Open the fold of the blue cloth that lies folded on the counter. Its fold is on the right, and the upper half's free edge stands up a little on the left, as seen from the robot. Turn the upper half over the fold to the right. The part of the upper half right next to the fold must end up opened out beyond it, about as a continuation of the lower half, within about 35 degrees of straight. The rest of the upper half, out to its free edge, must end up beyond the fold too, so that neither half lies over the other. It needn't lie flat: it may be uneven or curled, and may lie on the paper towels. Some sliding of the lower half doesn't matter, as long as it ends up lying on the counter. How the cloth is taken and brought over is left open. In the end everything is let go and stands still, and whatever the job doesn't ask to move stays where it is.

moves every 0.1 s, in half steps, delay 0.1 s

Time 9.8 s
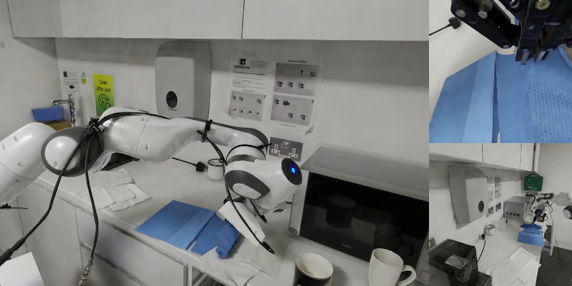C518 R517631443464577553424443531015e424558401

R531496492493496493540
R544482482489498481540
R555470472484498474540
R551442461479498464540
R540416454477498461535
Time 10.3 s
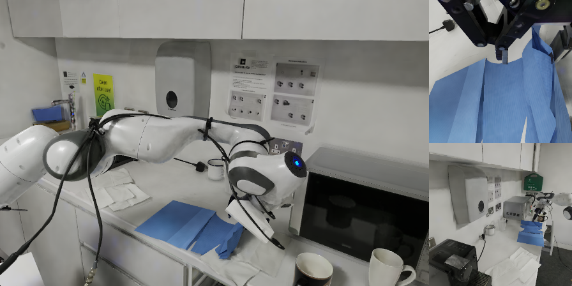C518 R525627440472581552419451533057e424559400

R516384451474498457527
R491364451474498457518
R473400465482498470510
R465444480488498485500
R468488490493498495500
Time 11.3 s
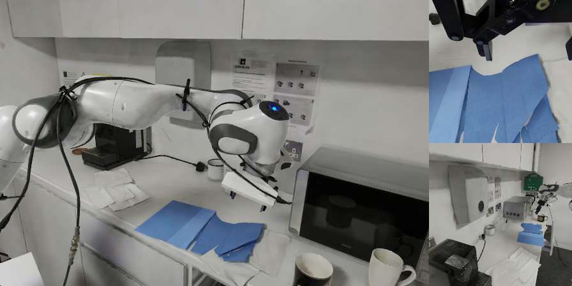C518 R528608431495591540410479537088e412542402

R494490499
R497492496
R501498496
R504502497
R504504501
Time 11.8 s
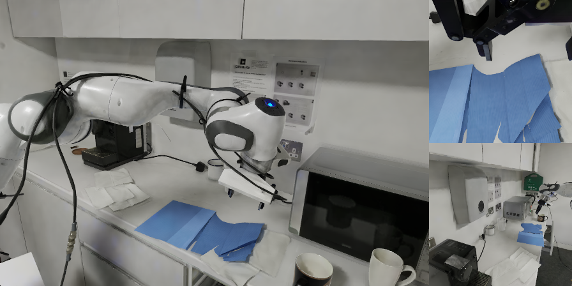C518 R527606431495592539409479537088e410541402

R504504501
R504502503
R506502503
R504502503
R506502503
R506502503
R506502501
R506502501
R506500501
R504500501
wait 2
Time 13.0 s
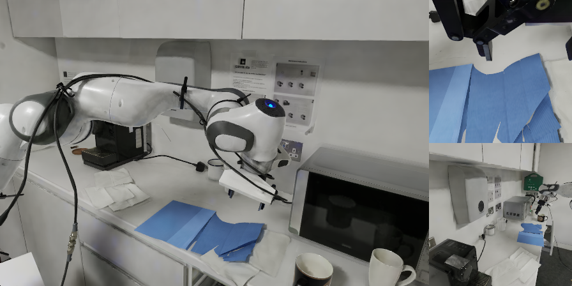C518 R527607431495592539409480537088e410541402

hold
hold
hold
hold
hold
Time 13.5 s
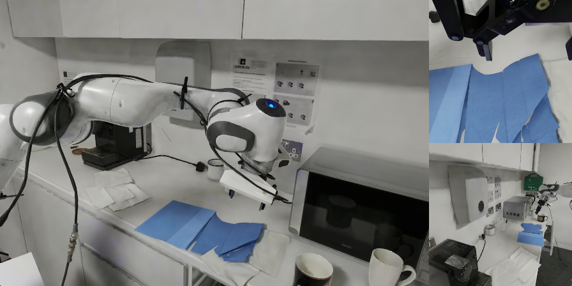C518 R528607431495592539409480537088e411541402

hold
hold
hold
hold
hold
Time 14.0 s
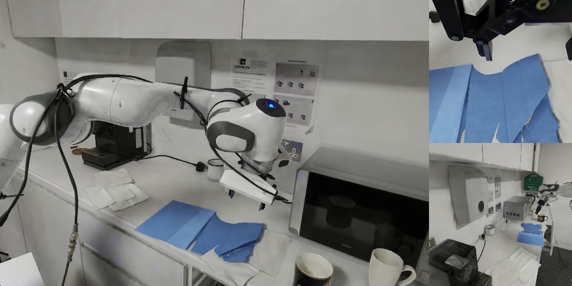C518 R528607431495592539409480537088e411541402

hold
hold
hold
hold
hold
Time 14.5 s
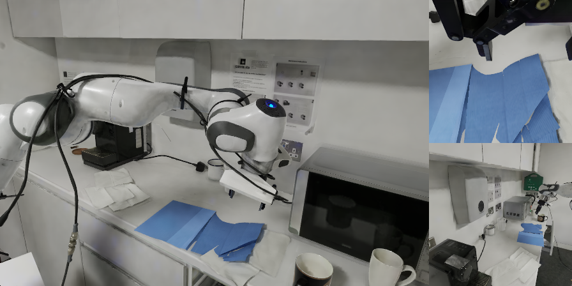C518 R528607431495592539409480537088e411541402

done
